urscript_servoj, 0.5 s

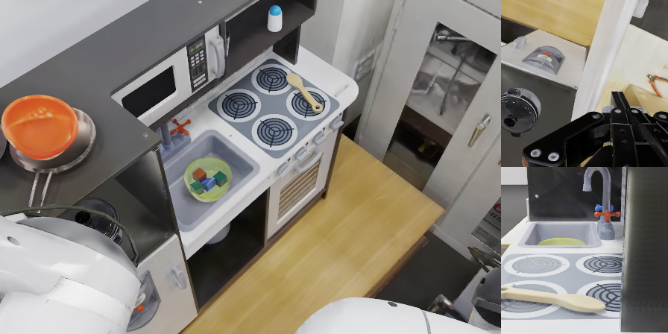R joints 74 38 -51 -62 26 93 10, 530 488 370, 9 0 -100, -35 94 -3, 0. Camera 226 446 1031, 40 -40 -82, -71 -71 0
servoj([1.2968, 0.6669, -0.8854, -1.0775, 0.4465, 1.6198, 0.1674])
rq_move(255)

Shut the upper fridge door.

servoj([1.4699, 0.5065, -0.9632, -1.4436, 0.3788, 1.8784, 0.1544])
rq_move(254)
